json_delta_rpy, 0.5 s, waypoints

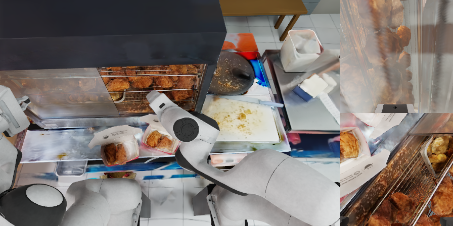R 308 37 376, 63 22 -75, 52 60 61, 78. L 352 575 412, 85 -43 -30, 28 -11 95, 0. Camera -82 33 1100, 46 -2 -89, -4 -100 1

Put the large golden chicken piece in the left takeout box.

{"right": {"position": {"x": 11.8, "y": 87.7, "z": -11.1}, "rotation": {"roll": -20.7, "pitch": -14.3, "yaw": 50.8}}, "left": {"position": {"x": 27.1, "y": 82.1, "z": 7.2}, "rotation": {"roll": -2.7, "pitch": -9.1, "yaw": 17.1}}}
